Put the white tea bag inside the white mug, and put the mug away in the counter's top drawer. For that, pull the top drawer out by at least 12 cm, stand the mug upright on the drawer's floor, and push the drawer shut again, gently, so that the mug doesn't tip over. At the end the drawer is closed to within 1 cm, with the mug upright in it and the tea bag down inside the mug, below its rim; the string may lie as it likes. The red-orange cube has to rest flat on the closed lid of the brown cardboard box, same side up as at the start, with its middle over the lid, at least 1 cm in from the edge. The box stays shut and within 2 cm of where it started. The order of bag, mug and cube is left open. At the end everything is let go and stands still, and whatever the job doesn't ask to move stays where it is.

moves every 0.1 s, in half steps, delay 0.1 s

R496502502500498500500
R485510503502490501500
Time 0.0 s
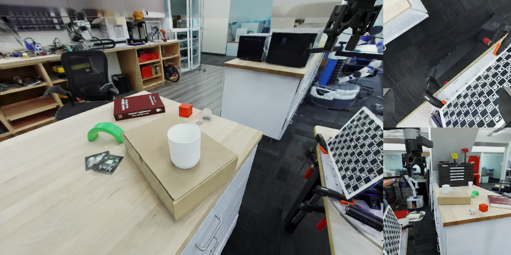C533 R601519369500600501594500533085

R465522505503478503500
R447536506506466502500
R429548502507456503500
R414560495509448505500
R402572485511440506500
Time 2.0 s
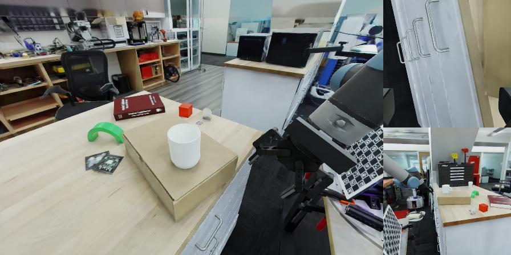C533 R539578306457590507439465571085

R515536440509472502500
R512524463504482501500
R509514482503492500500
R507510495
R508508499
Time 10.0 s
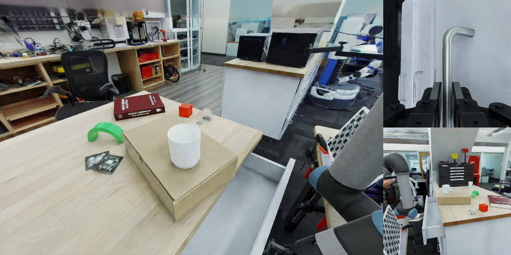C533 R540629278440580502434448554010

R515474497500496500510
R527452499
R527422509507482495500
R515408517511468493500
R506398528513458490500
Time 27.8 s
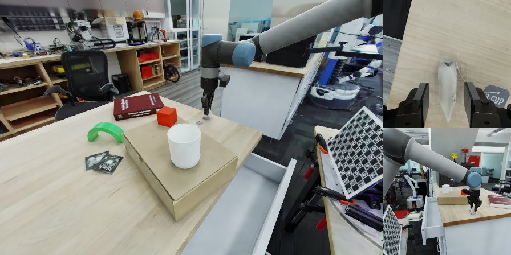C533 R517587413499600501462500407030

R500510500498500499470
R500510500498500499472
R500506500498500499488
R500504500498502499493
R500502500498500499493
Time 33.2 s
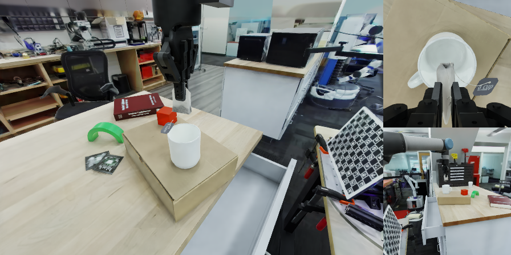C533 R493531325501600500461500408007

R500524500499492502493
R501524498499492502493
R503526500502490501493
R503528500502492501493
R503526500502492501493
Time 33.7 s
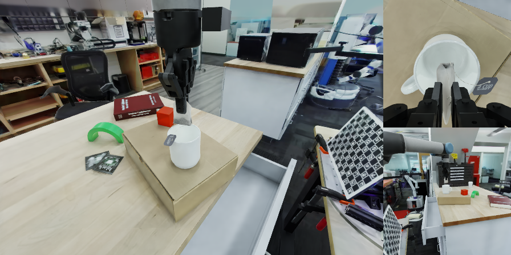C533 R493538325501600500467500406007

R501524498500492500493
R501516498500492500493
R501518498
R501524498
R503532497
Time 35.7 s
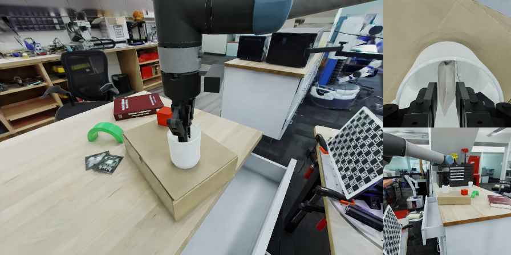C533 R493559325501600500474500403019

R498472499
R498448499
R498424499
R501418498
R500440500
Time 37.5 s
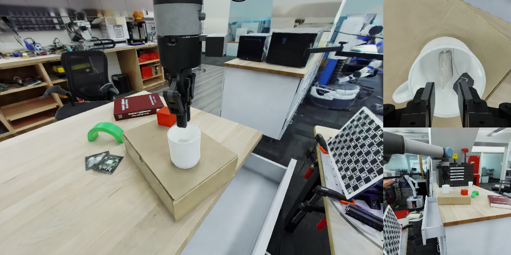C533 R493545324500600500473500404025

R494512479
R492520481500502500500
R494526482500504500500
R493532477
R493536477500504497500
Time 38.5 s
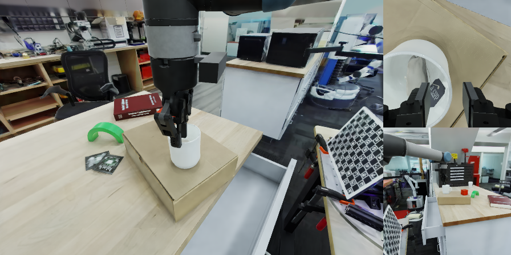C533 R491552317500600500469500405028

R500534500
R500526500
R501520498
R501516498501502498472
R501514498501502498472
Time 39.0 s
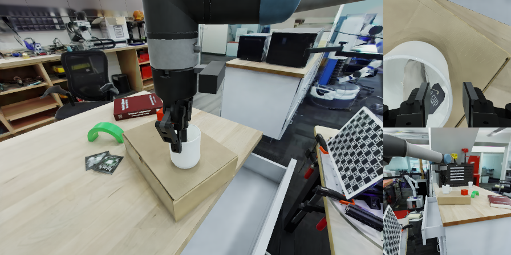C533 R491555316499600500469500405027

R500512500498500499474
R502512501498500499490
R503510500498500499494
R503510500501500498494
R503496500500500497494
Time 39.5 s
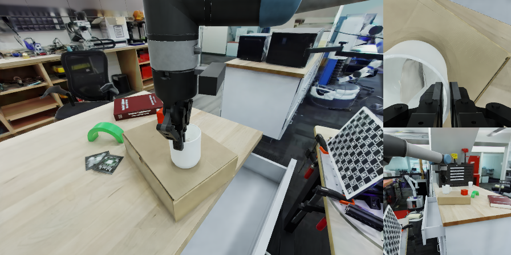C533 R490556316499600500469499405006

R503480500
R502466501
R499460502
R499472502
R499484502
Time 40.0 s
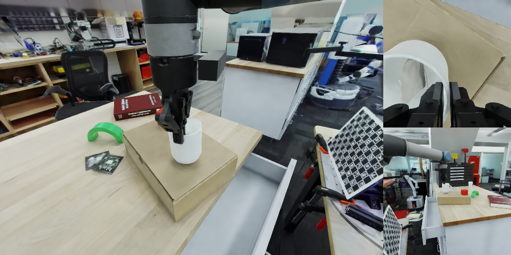C533 R491550316501600500469500405006

hold
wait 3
R508498493502504501494
R528500471502510501494
R558502444500522500494
R587506421500530500494
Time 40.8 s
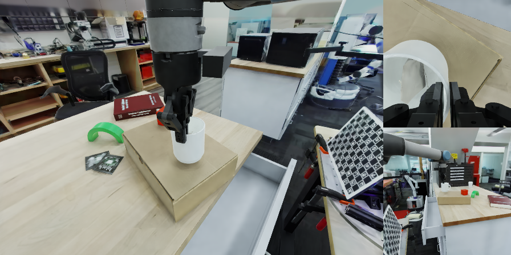C533 R494549313500600500465500406006

R607512412500536500494
R617518409500536500494
R614520420500534500494
R597518437500528500494
R565512460500518500494
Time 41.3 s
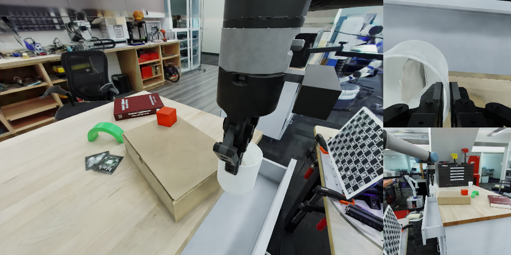C533 R517552295500600500442500419006

R531506481500508500494
R509504492
R503504497
R504504498
R503502500
hold
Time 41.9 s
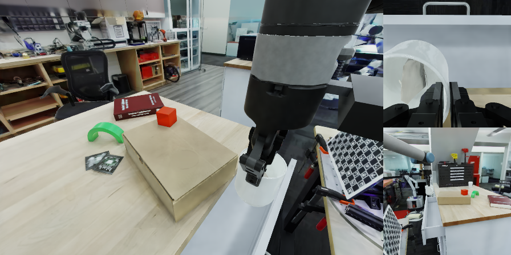C533 R523553292500600500437500422006

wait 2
R496518499
R483566502
R472632503
R468692505
R478722508
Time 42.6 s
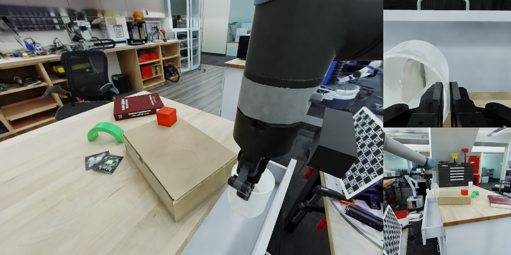C533 R520567292499600500437500422006

R494730511
R512712510
R521674509
R521614506
R512554507
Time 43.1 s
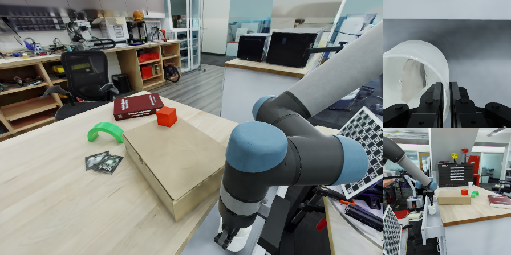C533 R520612293499600500437499422006

R505518504
R502506504
R502506504
R502506504
R502506504
R502504501
hold
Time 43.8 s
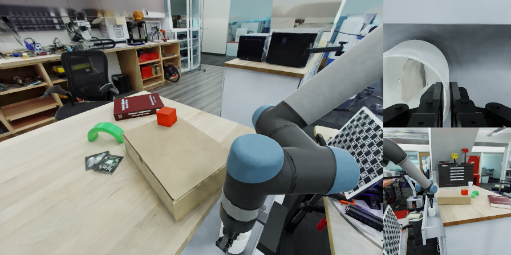C533 R521616293500600500437500422006

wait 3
R500504500
R500504500
R500506500
R500506500
R500504500
R500504500
R500506500
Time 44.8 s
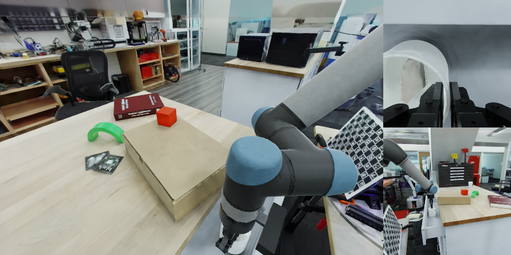C533 R521617293500600500437500422006

R500500500
R500500500
hold
hold
R500500500500500500522
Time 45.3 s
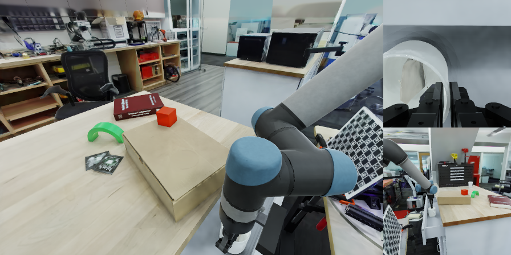C533 R521617293500600500437500422006

R500500500500500500522
R500500500500500500522
R500500500500500500510
R500476500
R500452500
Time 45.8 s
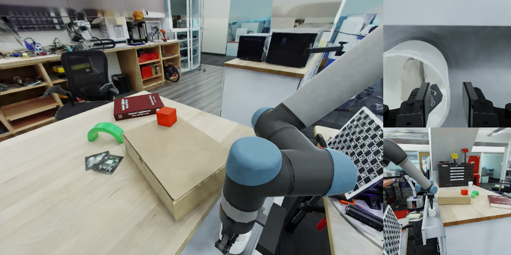C533 R521617293500600500437500422028

R518426499500500503500
R537416502
R568416501503500505500
R584424501505500507500
R598432500507500508500
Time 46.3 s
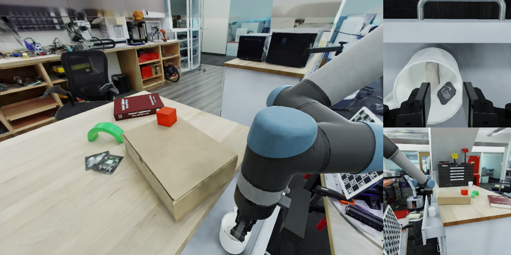C533 R529602294499600501437500422028

R598432500505500509500
R597434498505500507500
R597434498505500507500
R584442498505500507500
R574450498505500507500
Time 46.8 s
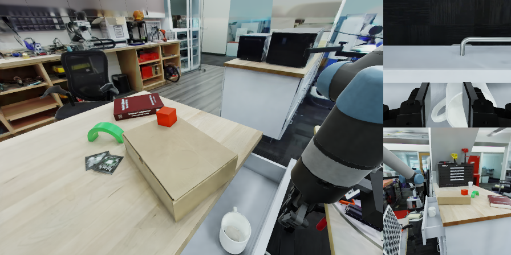C533 R551588294494600505437501422028

R541472497
R518486497
hold
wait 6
R497518500
R487566503
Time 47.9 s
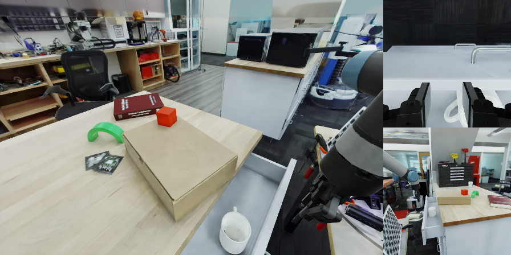C533 R558583294492599507437500422028

R482624506
R488658508
R500652510
R507608508
R506554505
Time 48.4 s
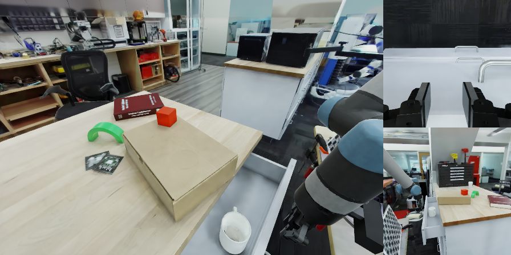C533 R556610295491599507437500422028

R503516503
R502506504
R500504503
R502504501
hold
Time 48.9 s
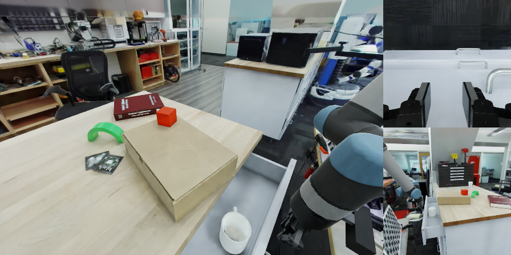C533 R557614295492599507437500422028

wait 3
R491500508
R480500515502500504500
R480500515
R486500511503500505500
R487500510
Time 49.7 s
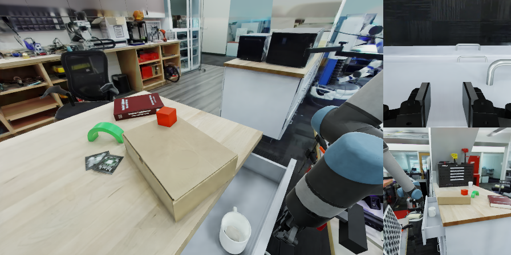C533 R554614297490599508437500422028

R479500516507500508500
R475500521508500509500
R473500524510500510500
R473500524508500509500
R470500525510500510500
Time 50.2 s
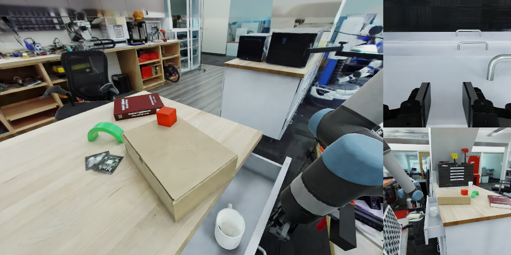C533 R550615301485598512437500422028

R470500525510500513500
R470500525510500513500
R470500525508500512500
R478500518507500508500
R476500520508500509500
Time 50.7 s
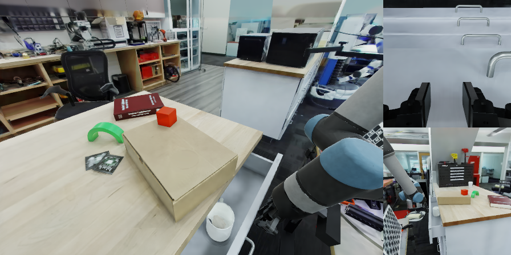C533 R544615306476595519437500422028

R475500521511500512500
R470500525513500516500
R471500523513500516500
R475500518511500514500
R475500518511500512500
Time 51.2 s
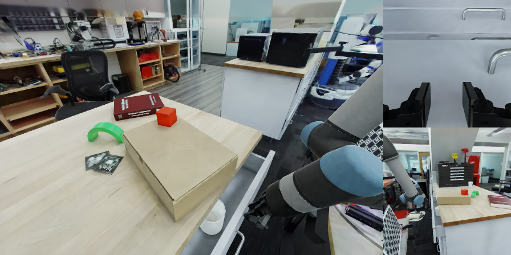C533 R539615310467591526437500422028

R474500520511500512500
R471500523511500514500
R471500523513500516500
R474498520510500513500
R475500518510500510500
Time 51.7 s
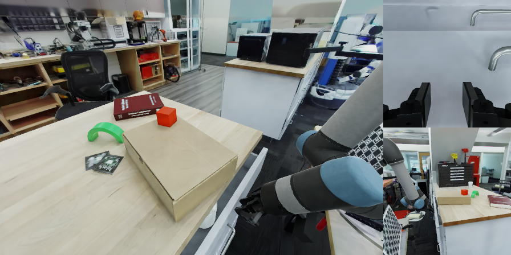C533 R533616315458584534437500422028

R474500520510500510500
R471500523511500512500
R475498518508500509500
R480498515507500508500
R483498512505500507500
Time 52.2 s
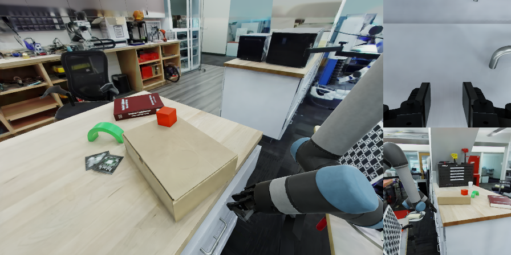C533 R528616319452579539437501422028

R484498513505500509500
R484498513505500509500
R490498510505500507500
R493498505
R512484492
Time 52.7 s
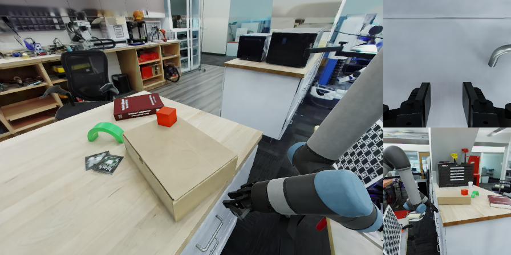C533 R526617321448575542437500422028

R525470479
R545444470500500500540
R554430469500500500540
R554428472502500501540
R547436477502500501540
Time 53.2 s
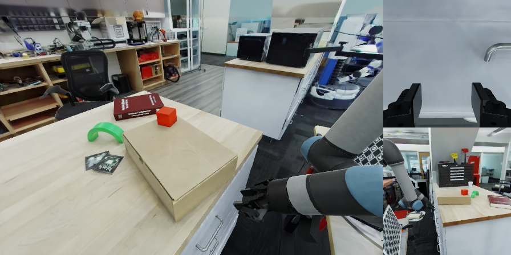C533 R534608316449575542437500422048

R527462486502500501530
R512480494499500502518
R500496497499500502506
R500496500
R500496500
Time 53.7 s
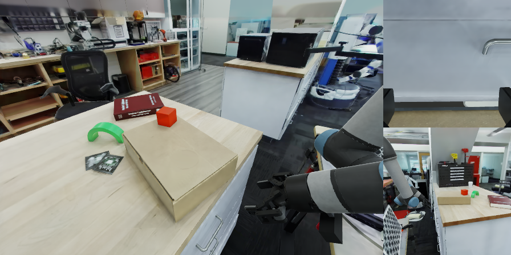C533 R539602313448575542437500422085

R500494500
R500496500
hold
hold
hold
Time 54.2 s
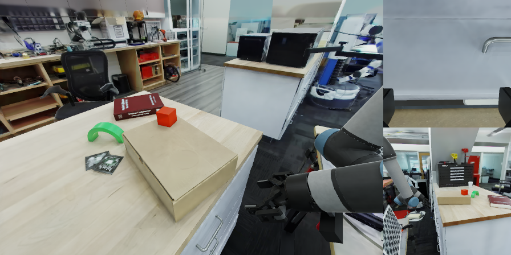C533 R539601313448574542437500422085

hold
hold
hold
hold
hold
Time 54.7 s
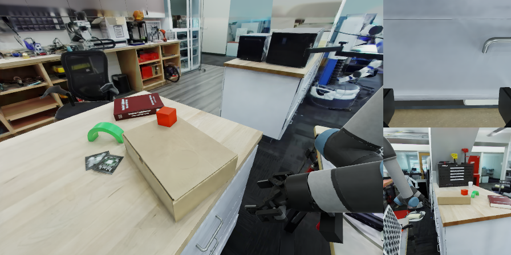C533 R539601313448575542437500422085

hold
hold
hold
hold
hold
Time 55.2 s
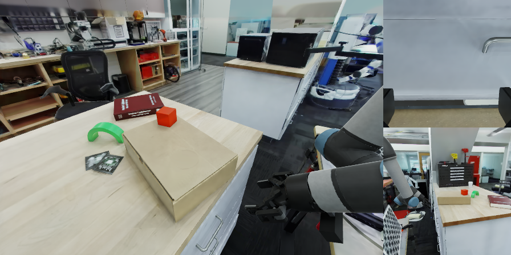C533 R539601313448575542437500422085

done
